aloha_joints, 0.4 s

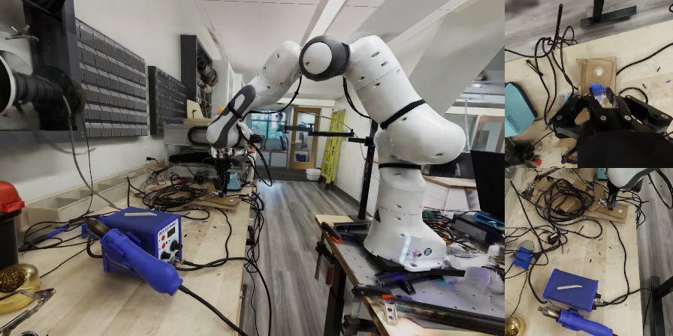R joints -4 36 -25 -105 19 136 -26, 562 -304 70, -4 -3 -100, 23 97 -4, 37. Camera 417 566 361, 2 -98 -19, -100 -3 5
[-0.074, 0.622, -0.443, -1.835, 0.324, 2.378, -0.454, 0.42]

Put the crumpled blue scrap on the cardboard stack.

[-0.134, 0.659, -0.397, -1.786, 0.374, 2.386, -0.523, 0.00]
